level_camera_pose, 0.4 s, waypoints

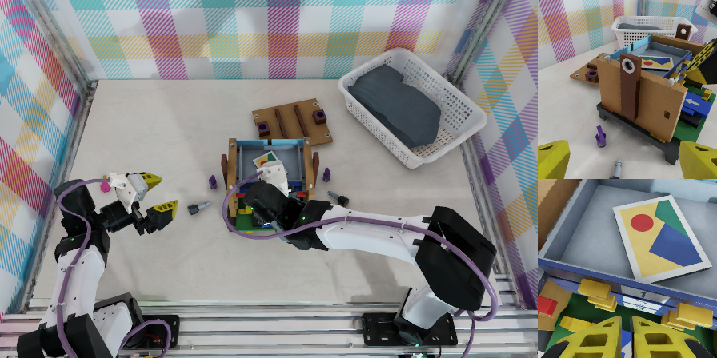R -10 831 439, -23 64 73, 96 1 29, 5. L -235 777 417, 78 20 59, 61 -1 -79, 69. Camera 967, -1 87 50, 100 1 0
R498708360477564573596501529005 L441694354578520559561499421069

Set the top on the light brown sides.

R499705357478564573596501529006
